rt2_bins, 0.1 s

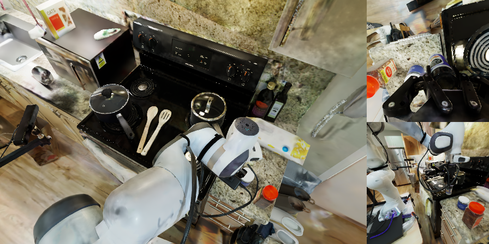R 430 -239 165, 0 0 -100, 40 92 0, 45. Camera 73 -178 990, 53 19 -82, 32 -95 -1

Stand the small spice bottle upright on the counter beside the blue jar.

0 126 120 115 128 128 128 242
